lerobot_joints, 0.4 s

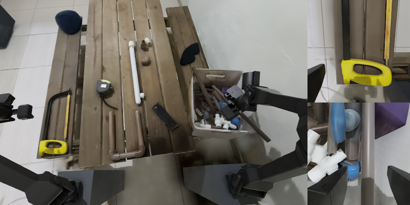R joints -11 104 49 -19 14 -41, 321 -419 -14, 21 -29 -93, 42 -83 36, 39. L joints 46 131 92 -48 5 40, 309 614 -27, 10 -2 -99, 10 -99 3, 84. Camera 59 4 655, 41 -2 -91, -4 -100 0
{"right_j1.pos": -11.4, "right_j2.pos": 103.7, "right_j3.pos": 49.0, "right_j4.pos": -19.5, "right_j5.pos": 14.2, "right_j6.pos": -40.8, "right_grip.pos": 45, "left_j1.pos": 46.5, "left_j2.pos": 130.8, "left_j3.pos": 91.9, "left_j4.pos": -47.9, "left_j5.pos": 4.9, "left_j6.pos": 40.3, "left_grip.pos": 98}

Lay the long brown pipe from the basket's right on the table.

{"right_j1.pos": -13.4, "right_j2.pos": 110.4, "right_j3.pos": 48.7, "right_j4.pos": -11.2, "right_j5.pos": 13.7, "right_j6.pos": -42.6, "right_grip.pos": 45, "left_j1.pos": 46.5, "left_j2.pos": 130.8, "left_j3.pos": 91.9, "left_j4.pos": -47.9, "left_j5.pos": 4.9, "left_j6.pos": 40.3, "left_grip.pos": 100}
